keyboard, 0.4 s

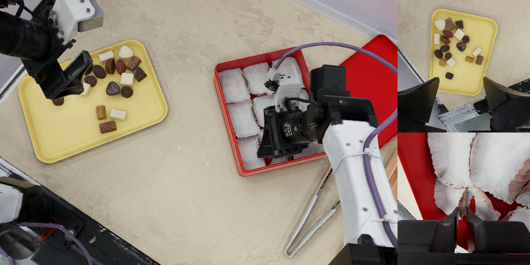R 137 723 160, -48 87 13, 86 43 27, 12. L -238 572 280, 42 88 24, 52 -1 -85, 87. Camera 751, 0 96 27, 100 0 0

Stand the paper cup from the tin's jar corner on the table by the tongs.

R> r1 x1
